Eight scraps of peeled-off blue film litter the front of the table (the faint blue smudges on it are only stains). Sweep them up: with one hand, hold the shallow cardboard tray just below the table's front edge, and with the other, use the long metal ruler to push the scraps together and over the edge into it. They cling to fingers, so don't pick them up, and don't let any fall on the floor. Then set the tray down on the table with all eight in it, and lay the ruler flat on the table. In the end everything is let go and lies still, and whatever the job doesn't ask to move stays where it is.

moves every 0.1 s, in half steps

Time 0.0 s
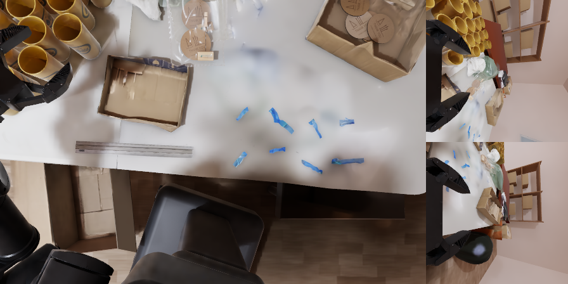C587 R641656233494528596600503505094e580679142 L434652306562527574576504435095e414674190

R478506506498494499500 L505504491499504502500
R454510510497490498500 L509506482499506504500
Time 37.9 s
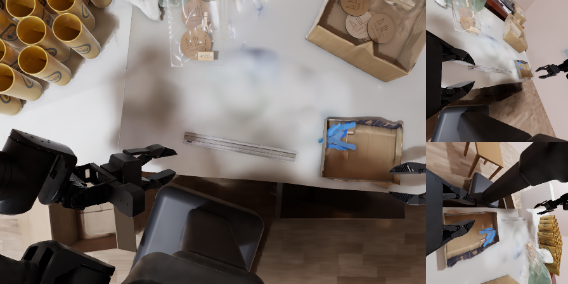C587 R615691234428569500512513598044e636604168 L485690247573566519492535407044e406573245

hold
hold
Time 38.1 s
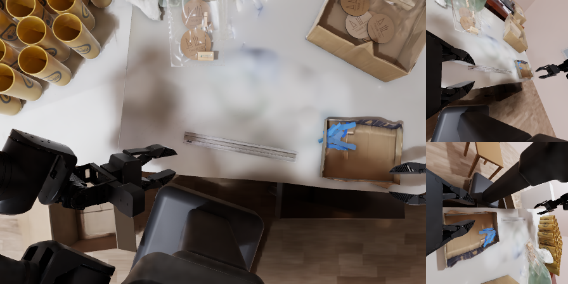C587 R615691234428569500512513598044e636604168 L485690247573566519492535407044e406573245

hold
hold
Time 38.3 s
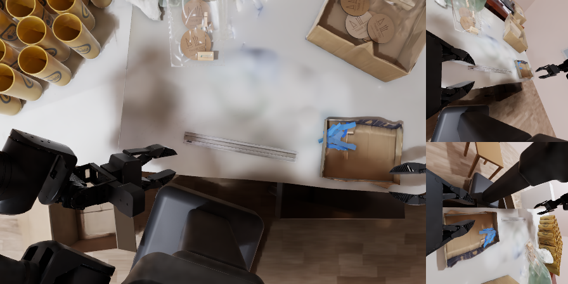C587 R615691234428569500512513598044e636604168 L485690247573566519492535407044e406573245

hold
hold
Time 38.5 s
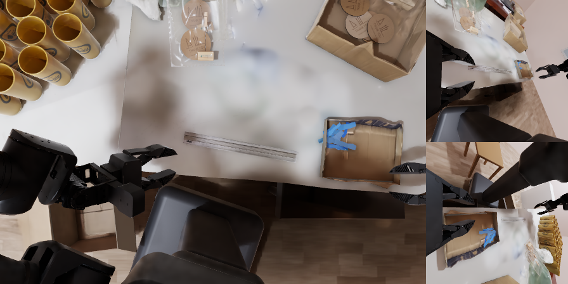C587 R615691234428569500512513598044e636604168 L485690247573566519492535407044e406573245

hold
hold
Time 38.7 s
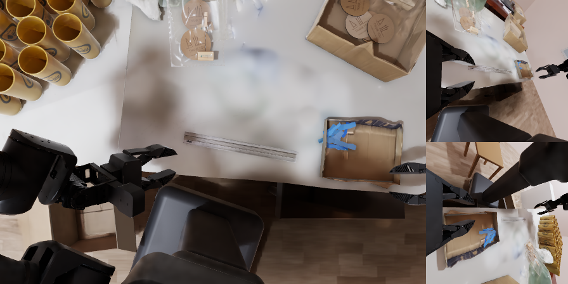C587 R615691234428569500512513598044e636604168 L485690247573566519492535407044e406573245

done
